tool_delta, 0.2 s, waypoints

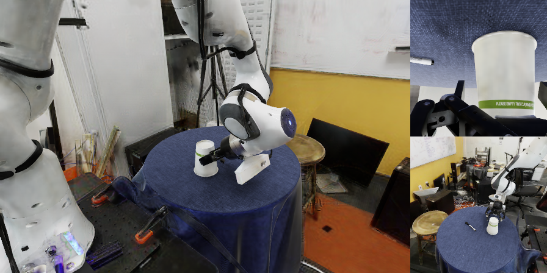R 5 412 664, -52 61 59, -75 1 -66, 88. Camera 475, -2 45 89, 100 3 0

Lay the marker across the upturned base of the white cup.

R499501499500500500501
